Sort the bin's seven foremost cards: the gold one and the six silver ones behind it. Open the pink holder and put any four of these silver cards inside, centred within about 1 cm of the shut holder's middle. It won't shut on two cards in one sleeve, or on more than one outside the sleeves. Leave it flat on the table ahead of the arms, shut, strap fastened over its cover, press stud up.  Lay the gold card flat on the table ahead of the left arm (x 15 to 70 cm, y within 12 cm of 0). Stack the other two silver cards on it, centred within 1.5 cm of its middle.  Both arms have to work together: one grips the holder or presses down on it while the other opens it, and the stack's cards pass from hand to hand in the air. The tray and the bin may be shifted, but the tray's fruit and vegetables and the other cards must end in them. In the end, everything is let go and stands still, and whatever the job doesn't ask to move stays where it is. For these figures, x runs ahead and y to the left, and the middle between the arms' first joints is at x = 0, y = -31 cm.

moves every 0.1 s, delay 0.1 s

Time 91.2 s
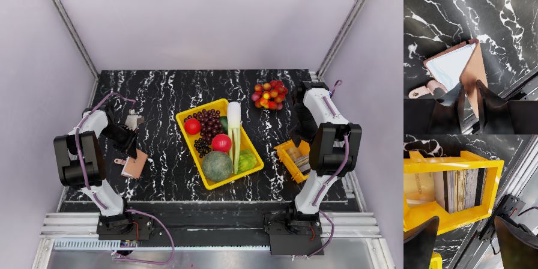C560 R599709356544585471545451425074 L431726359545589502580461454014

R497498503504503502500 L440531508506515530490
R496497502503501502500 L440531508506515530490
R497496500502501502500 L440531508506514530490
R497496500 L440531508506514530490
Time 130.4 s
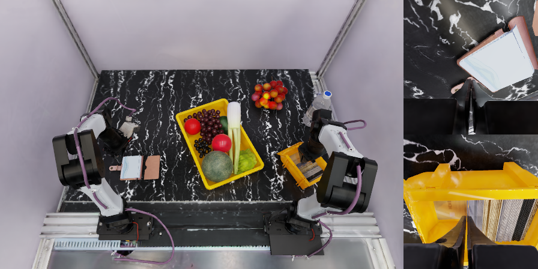C560 R601727352524597508545497411001 L415733357519598501583484446000

R495505510515499509500
R494505511515498509500
R493505512514498509500
R493505513513498508500
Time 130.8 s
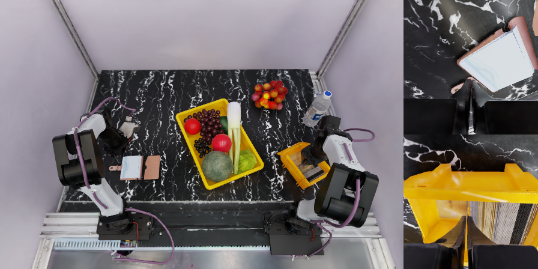C560 R602727351519596520544510411001 L415733357519598501583484446000

R493505513511498508500
R493504512509498506500
R493504511506498505500
R493504511505497504500
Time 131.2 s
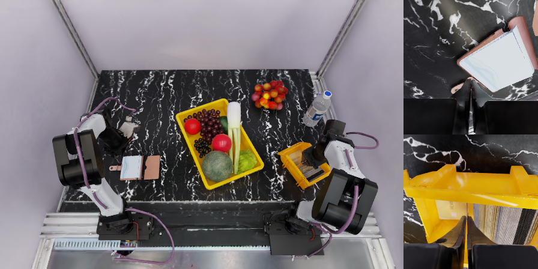C560 R602727352515595527543519412001 L415733357519598501583484446000

R494504509503498504500
R494504508503498503500
R495504506501499503500
R496504504
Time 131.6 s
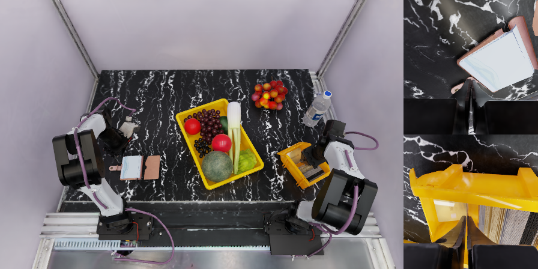C560 R601727353513594531544522413001 L415733357519598501583484446000

R497504503
R497504503
R497504503
R497504502
R498504502
R498504502
R498504502
R498504502
R498504502
R498504502
R497504503500500502500
R497503504
R497503506501499502500
R497503506
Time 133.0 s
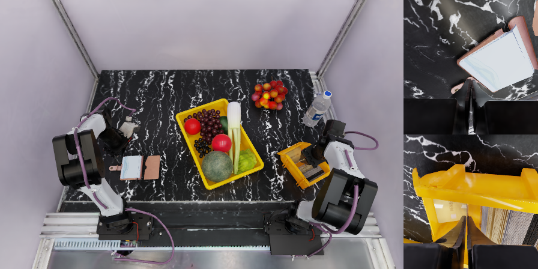C560 R601727354512594532544523413001 L415733357519598501583484446000

R497503506
R498503505
R498501504502500502500
R498500504503500503500
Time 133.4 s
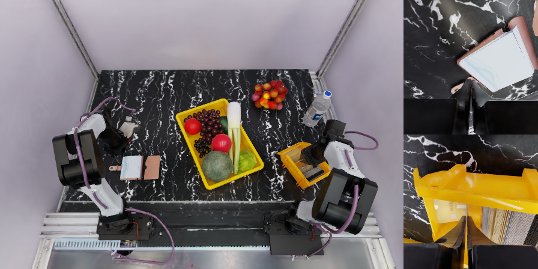C560 R601727354512594532544524414001 L415733357519598501583484446000

R499498503504500503500
R499496501504500503500
R500495499504500503500
R500493498504500503500
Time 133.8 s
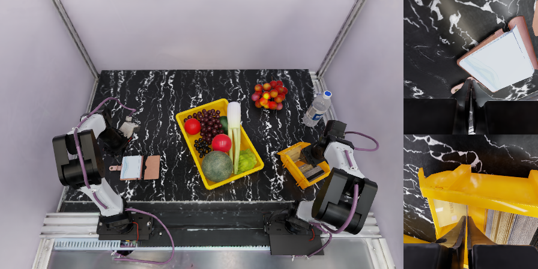C560 R600727356509593535544528415001 L415733357519598501583484446000

R500491498505499503500
R500489498505499502500
R500488498507499502500
R500488498508499503500
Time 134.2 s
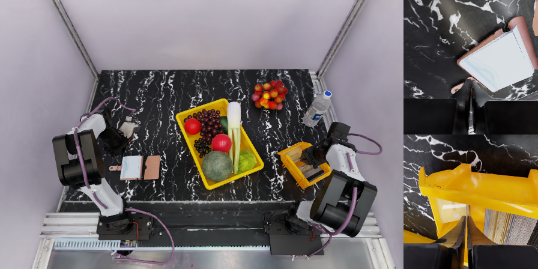C560 R601726355507592538542532415001 L415733357519598501583484446000

R500489497508499503500
R500489499509499503500
R500488500511498504500
R500487500512498505500
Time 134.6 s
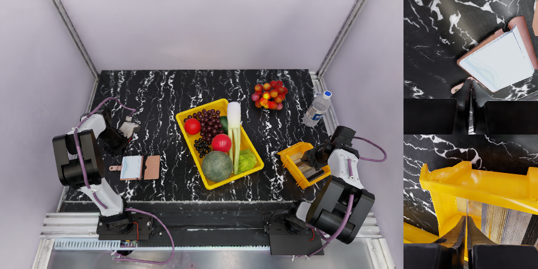C560 R601725354504590544540539417001 L415733357519598501583484446000

R499487502513498505500
R497488505514497505500
R495490507511497503500
R496491509508497502500
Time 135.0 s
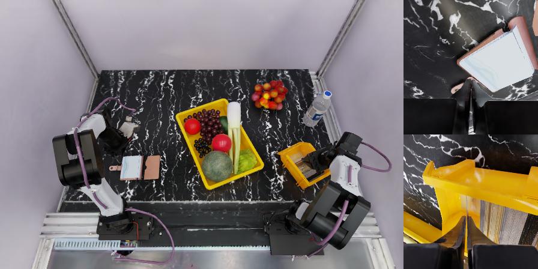C560 R601724353499585552537549421001 L415733357519598501583484446000

R496491511506498500500
R496492511504498500500
R497493508503499500500
R497494506
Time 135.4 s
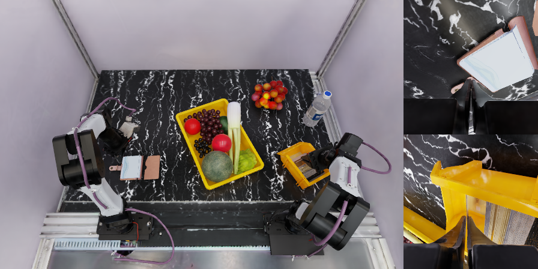C560 R600723355498583556538552424001 L415733357519598501583484446000

R499494505
R499494505
R498494505
R499494504
R499494504
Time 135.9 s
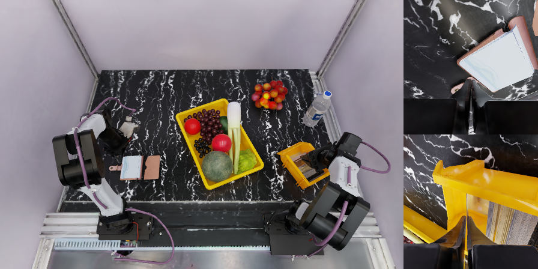C560 R600723355498583556538552424001 L415733357519598501583484446000

R501495503
R501495503
R501495503
R502495503
